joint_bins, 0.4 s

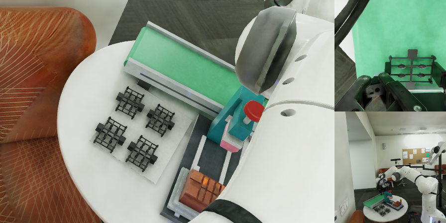R joints -38 66 -15 -55 15 120 -19, 540 -565 62, 0 0 -100, 56 83 0, 62. Camera 0 197 702, 52 -50 -69, -30 -86 40

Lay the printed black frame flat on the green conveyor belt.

128 130 128 126 128 131 127 62
